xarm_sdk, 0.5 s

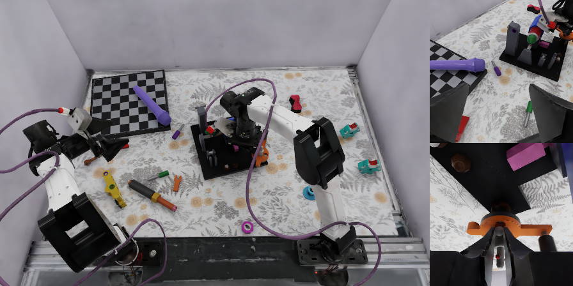R 322 -92 77, -1 -1 -100, 96 -27 -1, 11. L 300 323 236, 65 -75 -9, -75 -66 1, 80. Camera -181 24 963, 51 2 -86, 0 -100 -2
right.set_servo_cartesian([322.5, -92.0, 76.6, -179.6, 0.6, 74.1])
right.set_gripper_position(100)
left.set_servo_cartesian([299.7, 322.5, 236.2, 172.6, -84.8, -41.4])
left.set_gripper_position(738)

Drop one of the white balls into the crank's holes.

right.set_servo_cartesian([323.2, -90.1, 71.9, -179.9, 0.1, 74.1])
right.set_gripper_position(37)
left.set_servo_cartesian([299.7, 322.5, 236.2, 171.9, -84.9, -40.8])
left.set_gripper_position(733)
